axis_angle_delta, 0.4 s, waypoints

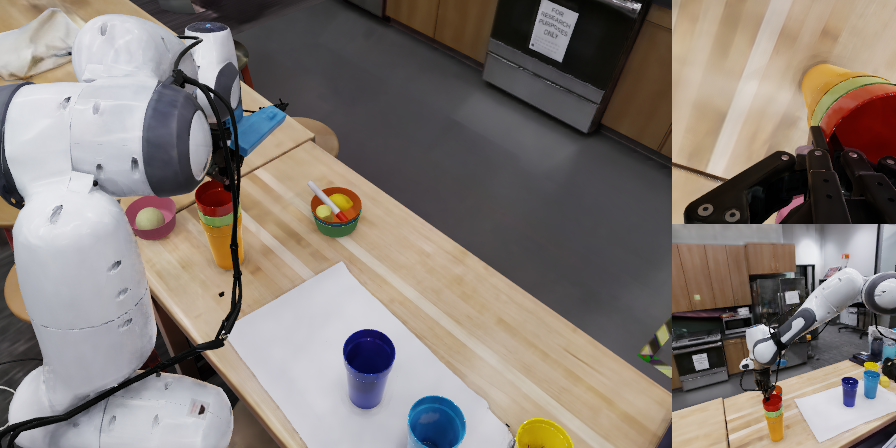R 471 328 193, -5 -1 -100, -98 -17 5, 6. Camera -75 -370 972, 55 42 -72, 61 -79 0

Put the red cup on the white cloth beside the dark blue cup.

position: -0.1 -0.5 15.8; rotation: 0.82 -0.58 0.00 0.6; gripper: 0.0
